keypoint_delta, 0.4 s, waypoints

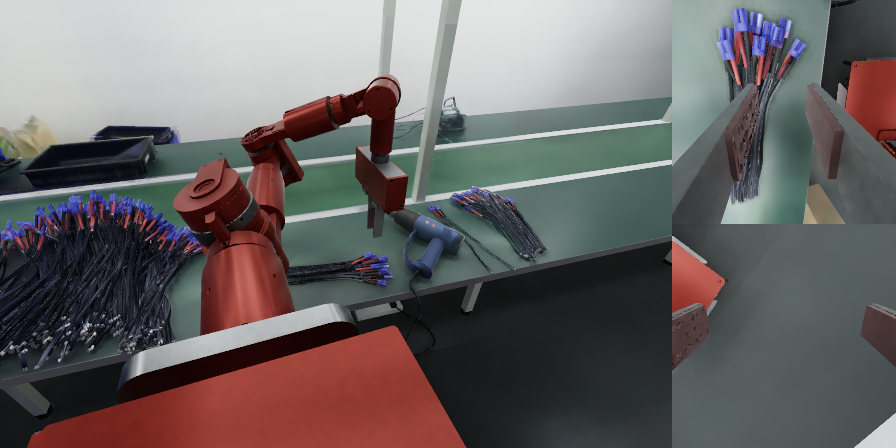R 432 452 -352, 14 99 -1, 83 -13 -55, 94. L 89 437 599, 0 100 0, 30 0 -95, 28. Base. Head 72 34. Camera 609, 0 58 81, 100 0 0

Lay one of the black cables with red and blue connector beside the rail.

R500500500500500500500500500 L508563555514484454512504441 B500500501 E500500
